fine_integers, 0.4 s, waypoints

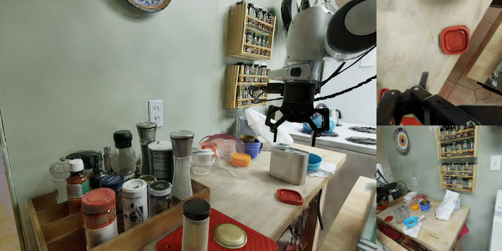R 251 207 163, -5 9 -99, -91 -42 0, 87. Camera 56 772 321, 73 -65 -20, -67 -75 1
25145,20735,16254,-25980,16612,1393,8747

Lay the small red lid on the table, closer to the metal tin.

25092,20667,16422,-25968,16659,1303,8760
